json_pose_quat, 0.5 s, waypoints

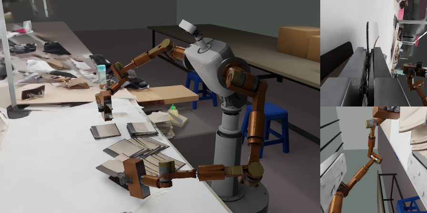R 733 -77 218, -5 100 -6, 0 -6 -100, 45. L 792 356 92, 42 -86 -27, 12 -25 96, 1. Base. Head -8 57. Camera 1061 1572 862, -33 -88 -34, -94 35 0
{"right": {"position": [0.733, -0.077, 0.218], "rotation": [0.687, -0.726, -0.019, 0.019], "gripper": 0.045}, "left": {"position": [0.792, 0.356, 0.092], "rotation": [0.587, 0.778, 0.177, 0.137], "gripper": 0.001}, "base": [0.000, 0.000, 0.000], "head": [-0.133, 0.998]}

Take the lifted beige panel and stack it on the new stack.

{"right": {"gripper": 0.046}, "left": {"position": [0.785, 0.201, 0.187], "rotation": [0.636, 0.760, 0.067, 0.120], "gripper": 0.000}, "base": [0.000, 0.000, 0.002], "head": [-0.130, 0.998]}
